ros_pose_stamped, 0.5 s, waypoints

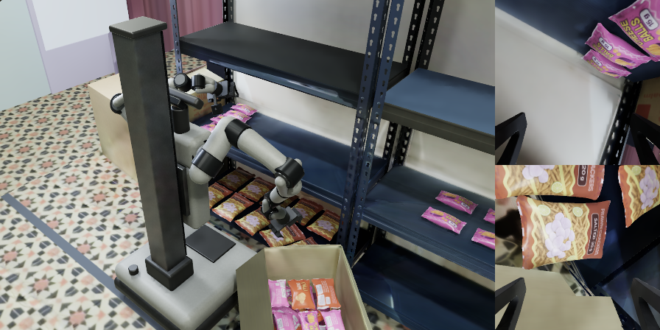R 273 -303 324, 46 -13 -88, 82 -33 47, 89. L 393 148 755, 77 1 -64, -32 87 -37, 89. Camera -892 -1052 1592, 63 53 -56, 65 -76 0
right_pose: {position: {x: 0.2732, y: -0.3030, z: 0.3243}, orientation: {x: 0.800, y: 0.549, z: 0.157, w: 0.186}}
right_gripper: {position: 0.0891}
left_pose: {position: {x: 0.3930, y: 0.1483, z: 0.7547}, orientation: {x: -0.233, y: 0.876, z: -0.102, w: 0.411}}
left_gripper: {position: 0.0892}

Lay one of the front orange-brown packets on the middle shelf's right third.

right_pose: {position: {x: 0.2629, y: -0.3009, z: 0.2084}, orientation: {x: 0.865, y: 0.449, z: 0.109, w: 0.196}}
